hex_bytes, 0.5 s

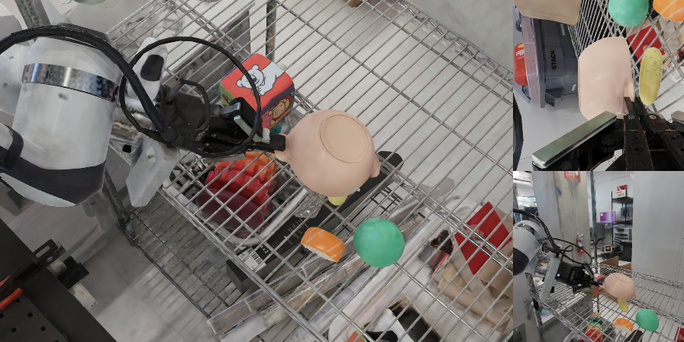R 24 728 419, 91 41 -2, -41 91 0, 4. Camera 837, 0 89 46, 100 0 0

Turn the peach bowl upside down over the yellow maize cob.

7F97FB7FB81080580DFFF
